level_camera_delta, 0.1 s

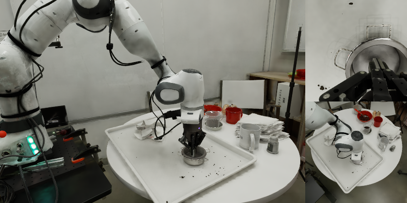R 134 446 685, 0 100 1, 89 0 46, 1. Camera 485, -2 29 96, 100 7 0

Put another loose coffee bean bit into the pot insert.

R501494498499499500499
